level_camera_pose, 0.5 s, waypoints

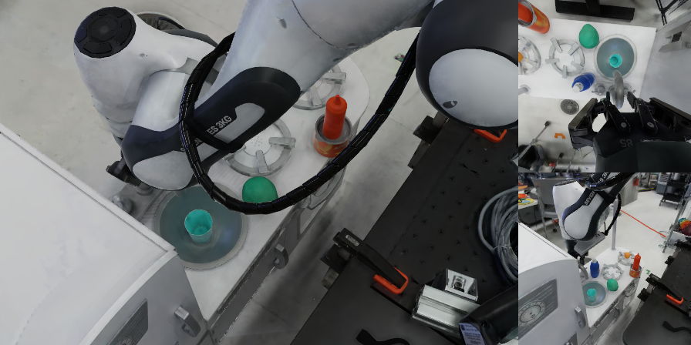R -166 923 422, 0 100 0, -50 0 -86, 44. Camera 1077, 0 92 40, 100 0 0
R458731355500600500450500414044

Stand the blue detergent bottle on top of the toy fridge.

R461721357500600500438500422076
